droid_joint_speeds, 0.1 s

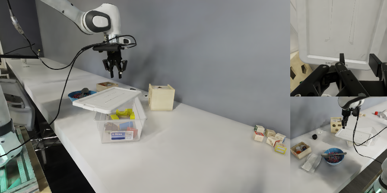R joints -5 -10 -4 -127 0 123 -36, 516 -73 211, 10 1 -100, -48 88 -4, 46. Camera 60 -749 367, 68 66 -32, 71 -71 6

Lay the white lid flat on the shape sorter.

[-0.01, -0.28, 0.03, -0.22, -0.02, -0.20, 0.17, 0.48]
